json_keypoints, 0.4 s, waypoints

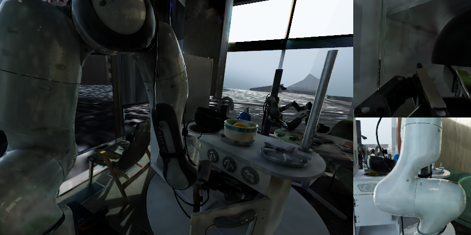R 444 -374 298, 35 -88 -33, 93 38 -1, 34. Camera -79 -352 687, 86 46 -24, 48 -88 4
{"arm": {"points": [401.4, -268.5, 337.4, 418.6, -383.9, 298.4, 468.8, -363.5, 297.7]}}

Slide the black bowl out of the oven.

{"arm": {"points": [404.7, -275.0, 328.1, 423.5, -389.0, 287.0, 470.3, -370.1, 286.9]}}
